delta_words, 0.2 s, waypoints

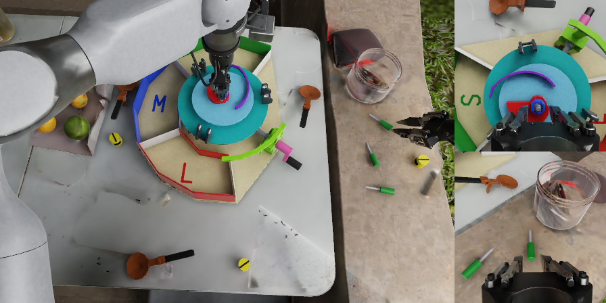R 417 854 403, -46 77 43, 68 -1 73, 28. L -11 755 446, 0 100 0, -8 0 -100, 33. Camera 896, 0 93 37, 100 0 0

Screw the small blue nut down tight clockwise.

R right 0 tipaway 0 close 1 L right 1 tipaway 0 close 33
